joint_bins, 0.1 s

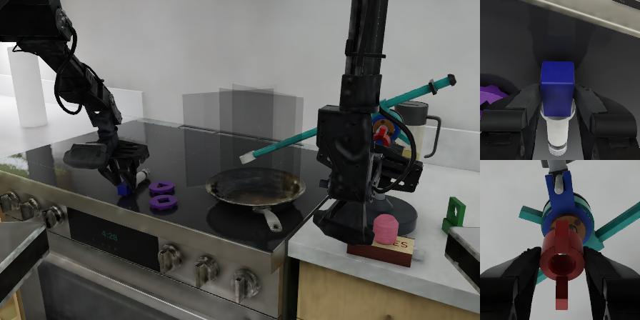R joints 40 44 45 65 -89 -170, 385 -224 192, 90 -44 -4, 44 88 18, 33. L joints -2 65 -34 -5 43 -165, 607 266 25, 26 -6 -96, 22 98 -1, 24. Camera -290 7 397, 94 0 -33, 0 -100 0

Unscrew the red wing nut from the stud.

116 115 142 117 150 132 65 128 128 129 128 128 128 46
